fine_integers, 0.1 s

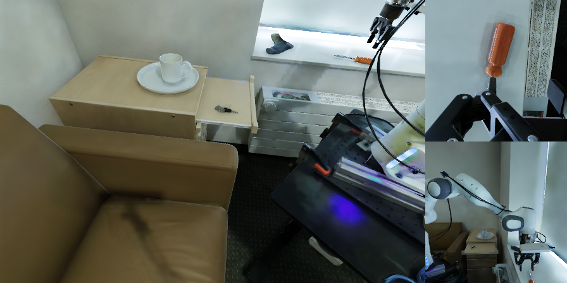R 310 -634 176, -1 -2 -100, -64 77 -1, 62. Camera 106 624 519, 47 -50 -72, -68 -73 6
30954,-63449,17642,10603,-29392,196,6239

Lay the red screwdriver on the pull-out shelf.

31667,-63381,17342,11148,-29361,64,6155
